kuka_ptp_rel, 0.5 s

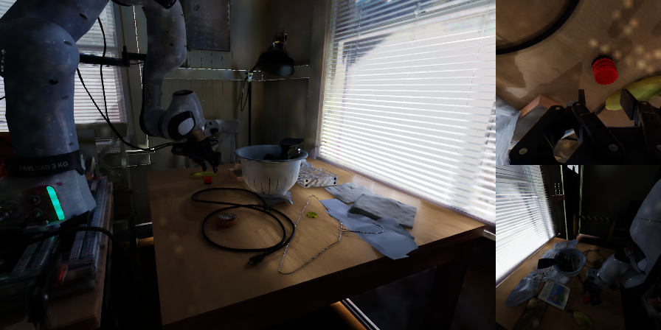R joints 28 37 6 -140 1 203 -8, 452 323 59, 33 29 -90, -64 76 1, 49. Camera 154 -671 373, 41 87 -28, 90 -43 1

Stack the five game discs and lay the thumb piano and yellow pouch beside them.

PTP_REL {A1 0.89, A2 -6.86, A3 -4.83, A4 5.37, A5 -2.98, A6 -32.73, A7 -4.45}
GRIP(48.3)
